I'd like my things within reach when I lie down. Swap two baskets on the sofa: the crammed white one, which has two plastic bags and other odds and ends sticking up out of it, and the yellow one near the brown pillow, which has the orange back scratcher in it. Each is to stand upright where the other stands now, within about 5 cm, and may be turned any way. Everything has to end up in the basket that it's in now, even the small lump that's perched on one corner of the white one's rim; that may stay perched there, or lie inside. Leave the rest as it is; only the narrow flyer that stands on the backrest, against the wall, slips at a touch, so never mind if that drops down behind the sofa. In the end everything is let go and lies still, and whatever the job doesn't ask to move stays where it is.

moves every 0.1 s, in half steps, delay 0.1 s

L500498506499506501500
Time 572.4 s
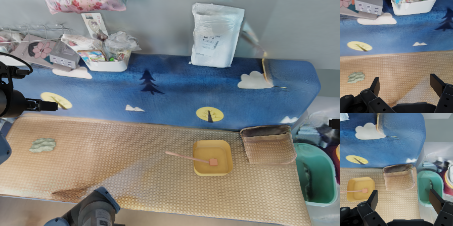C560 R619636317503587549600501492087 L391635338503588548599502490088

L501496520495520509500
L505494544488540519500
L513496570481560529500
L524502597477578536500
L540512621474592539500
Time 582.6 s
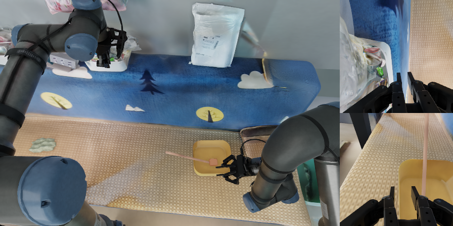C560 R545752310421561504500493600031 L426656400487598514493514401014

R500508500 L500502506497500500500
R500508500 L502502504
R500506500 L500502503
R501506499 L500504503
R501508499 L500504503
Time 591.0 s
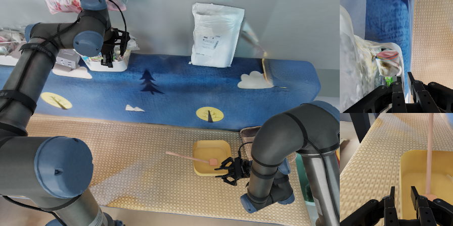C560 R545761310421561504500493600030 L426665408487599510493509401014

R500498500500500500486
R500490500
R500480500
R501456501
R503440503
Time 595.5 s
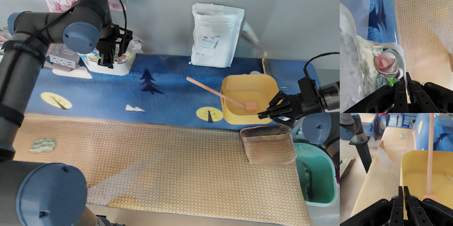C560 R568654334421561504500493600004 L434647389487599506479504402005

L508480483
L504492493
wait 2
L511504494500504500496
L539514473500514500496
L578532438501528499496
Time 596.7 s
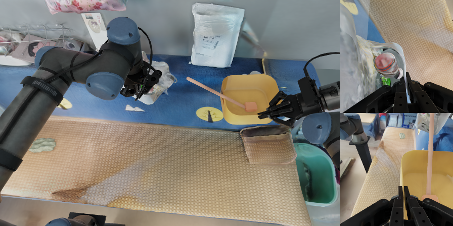C560 R568654334421561504500493600004 L463658358493599512440506420005

L592598304504566498496
L568594314504562498496
L546584337501554499496
L528568372501542499496
L513542419501526499496
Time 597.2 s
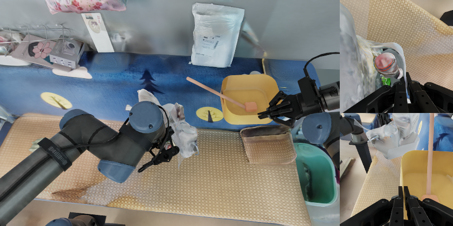C560 R568654334421561504500493600004 L481679317501599516410508457005

L505518466501512499496
L503502494
L501500501
hold
hold
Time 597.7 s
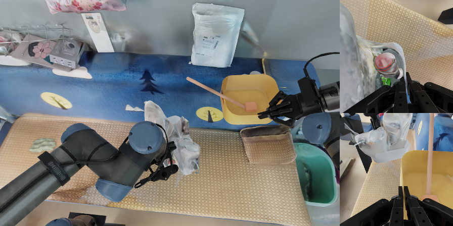C560 R568654334421561504500493600004 L482683310503599516407508465005

L507504504
L524518515500496500496
L550540528500492500496
L576566542500490500496
L597592545500488500496
L613616544500488500496
L621640535500486500496
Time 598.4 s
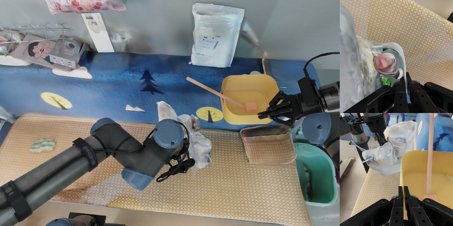C560 R568654334421561504500493600004 L494693316502599516409509460005

L624662526500484500496
L621678512500484500496
L610684497500484500496
L596682483500486500496
L579672475501486501496
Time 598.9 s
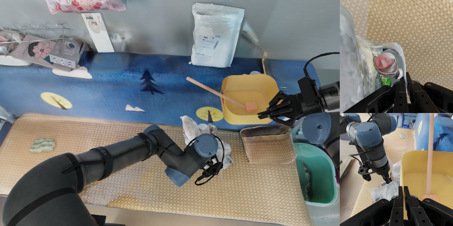C560 R568654334421561504500493600004 L521729321500599516414509450005

L559650473501490501496
L540616475501492501496
L522572482
L511532491
L501508499
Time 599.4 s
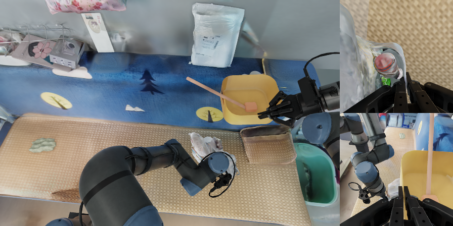C560 R568654334421561504500493600004 L534761316498599517418508443005

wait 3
L500506500
L500508500
L500510500
L500508500
L500508500
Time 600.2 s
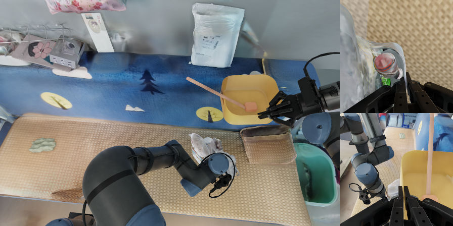C560 R568654334421561504500493600004 L534763316498599517418508443005

L500508500
L500506500
L500506500
L500506500
L500506500
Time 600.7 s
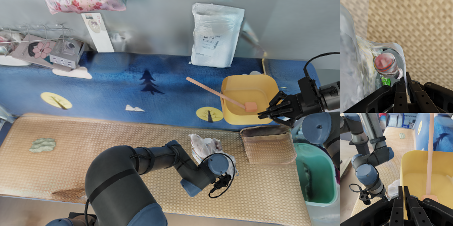C560 R568654334421561504500493600004 L534764316498599517418508443005

L500506500
L500506500
L500506500
L500506500
L500506500
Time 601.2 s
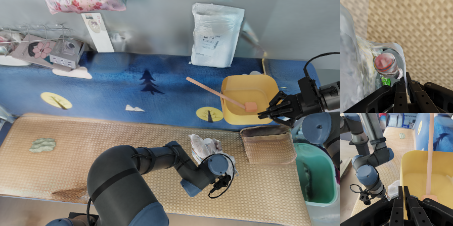C560 R568654334421561504500493600004 L534766316498599517418508443005

L500506500
hold
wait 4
L500502500
L500504500
L500506500
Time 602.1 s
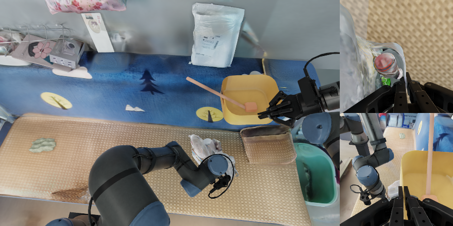C560 R568654334421561504500493600004 L534766316498599517418508443005

L500506500
hold
L500500500
hold
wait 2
L500500500500500500514
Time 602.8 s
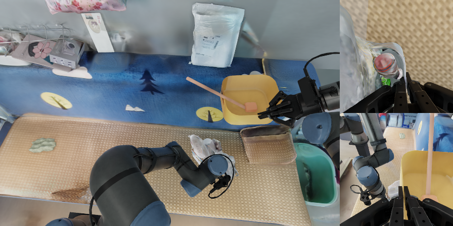C560 R568654334421561504500493600004 L534767316499599517418509443004

L500500500500500500509
L500498500500500500509
hold
L499494499
L501490499
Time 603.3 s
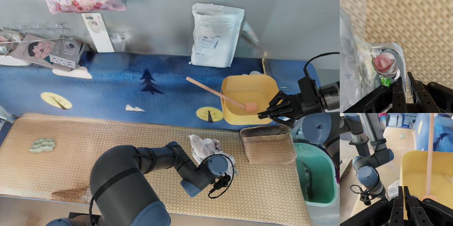C560 R568654334421561504500493600004 L534767316498599517418509443013

L500486497
L500486497
L501482496
L500480494
L500478494
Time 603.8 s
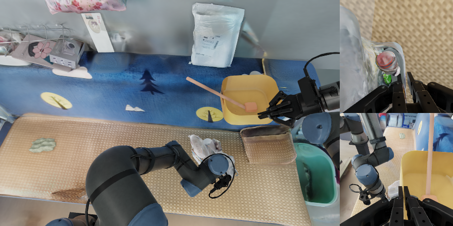C560 R568654334421561504500493600004 L534764315499599517418509443013

L498476496
L497476492
L495474490
L485468475
L475460465
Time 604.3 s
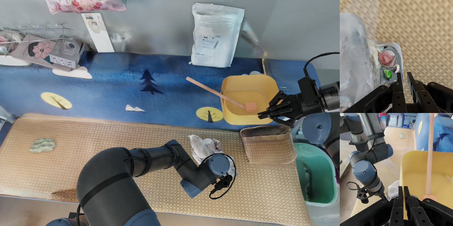C560 R568654334421561504500493600004 L534759314499599517418509443013

L460450446
L452442438
L450442433
L453446439
L466462454
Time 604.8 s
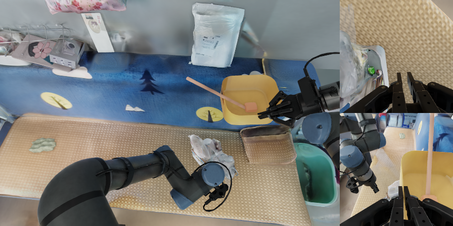C560 R568654334421561504500493600004 L525747302499599517418509443013

L472472465
L487486482
L494494492
hold
hold
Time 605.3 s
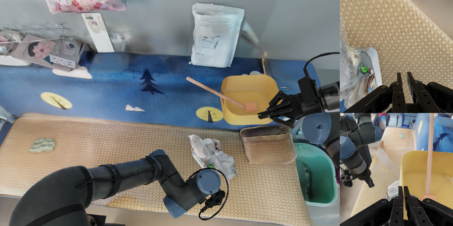C560 R568654334421561504500493600004 L520742296499599517418509443013

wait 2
R487496505
R452482518500496497496
R399464537501492496496
R348444547501490496496
R313434540501490499496
R296426527503490500496
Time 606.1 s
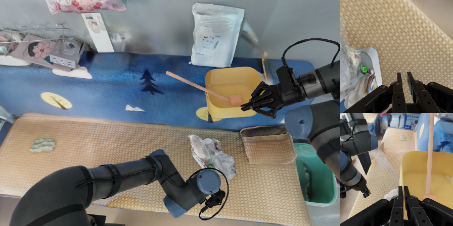C560 R549647340422563501495492600004 L521742296499599517418509443013

R301430510503492503496
R330438496502494504496
R388460490
R448480494
R487496499
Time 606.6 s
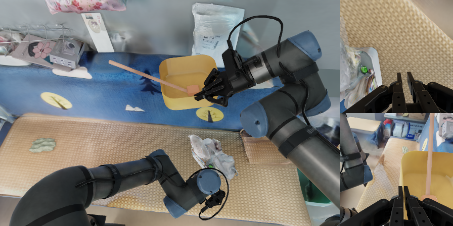C560 R513634342421562498490491599004 L521742296499599517418509443013

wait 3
R493498504
R477494522
R453490547
R428488573
R406490590500502497496
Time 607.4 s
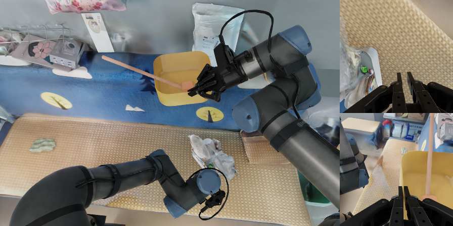C560 R507633347421562498490491599004 L521742296499599517418509443013

R385494604
R367502611500504497496
R353512614500506500496
R343524610500506500496
R336536604500506500496
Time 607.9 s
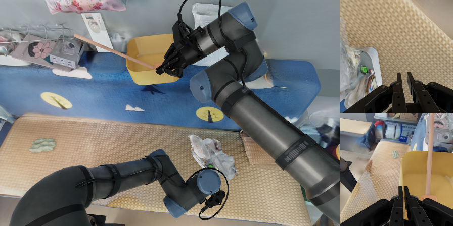C560 R479633371422563500493491599004 L521742296499599517418509443013

R336548592
R339556579500506500496
R350562565
R364564550499506501496
R382562537
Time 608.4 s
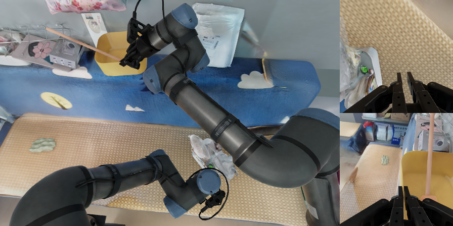C560 R443644390422562503497491600004 L521742296499599517418509443013

R403556527499504501496
R428544518
R458530510
R482514505
R494506500
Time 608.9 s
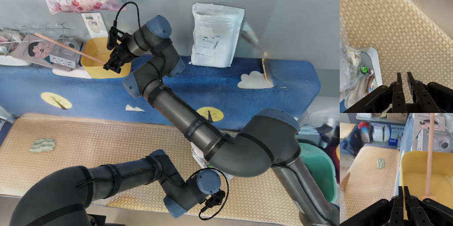C560 R425654395421562505499491600004 L521742296499599517418509443013

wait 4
R501504501
R500504503500502500496
R502504504
R502504507
R502502504
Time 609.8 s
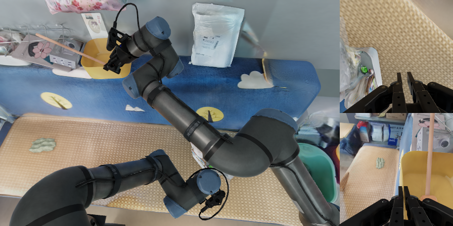C560 R425655396422562505500491600004 L521742296499599517418509443013

R500502506
R503502506
R503502506503500500496
R503504506
R502504504
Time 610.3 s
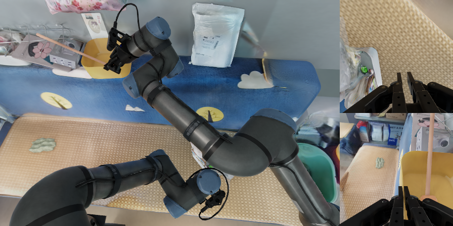C560 R425656396422562505500491600004 L521742296499599517418509443013

R500496503
R500502503
R502504504
R502504504
R503504503
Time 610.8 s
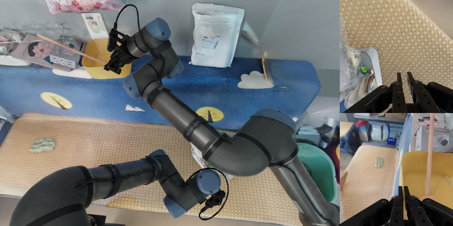C560 R425657397422562506500490600004 L521742296499599517418509443013

R501506501
R501506501
R503502503
R503504503
R503504503
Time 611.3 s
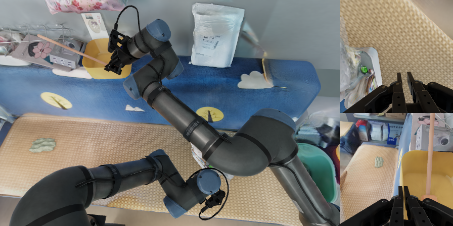C560 R425658397422562506500490600004 L521742296499599517418509443013

R501504501
R501504501
R501506501
R501506501
R501504501
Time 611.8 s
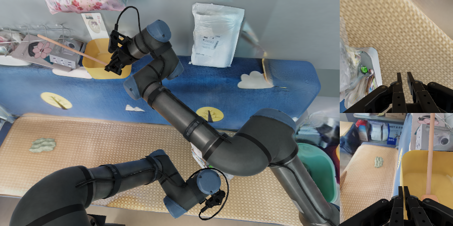C560 R425658397421562506500490599004 L521742296499599517418509443013

R500500500
hold
hold
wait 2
R500500500500500500524
R500500500500500500524
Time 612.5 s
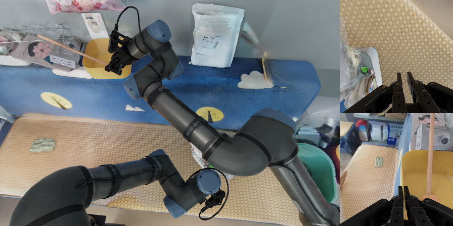C560 R425658397422562506500490600004 L521742296499599517418509443013

R500500500500500500524
R501498499500500500512
R508490500
R514484500
R530458498
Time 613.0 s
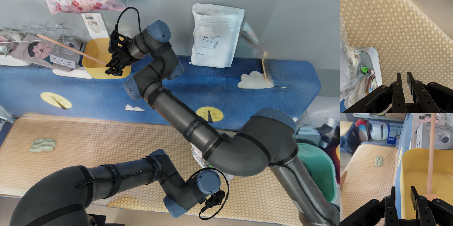C560 R425659397422562506500490600028 L521742296499599517418509443013

R542444496
R557432469
R562432443
R562436429
R555438433
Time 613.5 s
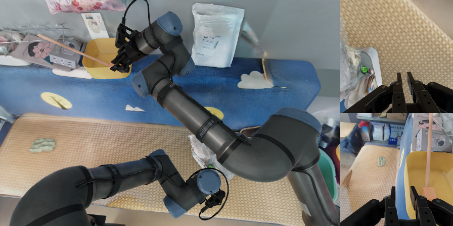C560 R436648391422562506500491600028 L521742296499599517418509443013

R540452449
R530462462
R514478483
R507488490
R501492499
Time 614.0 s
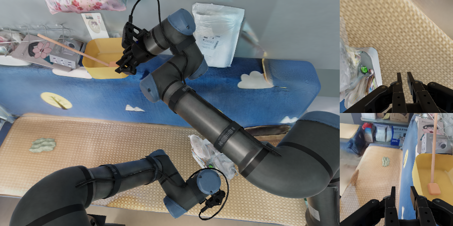C560 R443640382422562506500490600028 L521742296499599517418509443013

R501492499
R500492500
R501492499
R501494499
hold
hold
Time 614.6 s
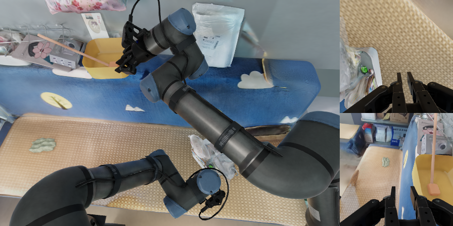C560 R444639382422562506500490600028 L521742296499599517418509443013

hold
hold
hold
hold
hold
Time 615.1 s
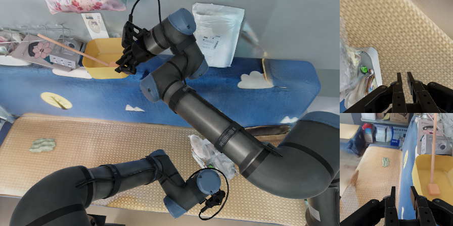C560 R444639382422562506500490600028 L521742296499599517418509443013

hold
hold
hold
hold
hold
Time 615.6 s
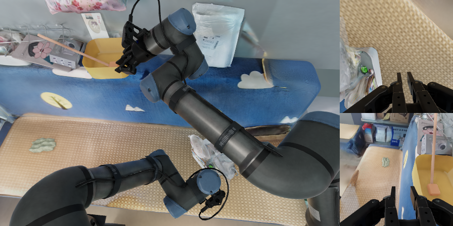C560 R444639382422562506500490600028 L521742296499599517418509443013

hold
hold
hold
hold
hold
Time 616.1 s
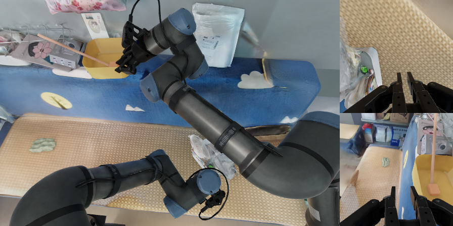C560 R444639382422562506500490600028 L521742296499599517418509443013

done
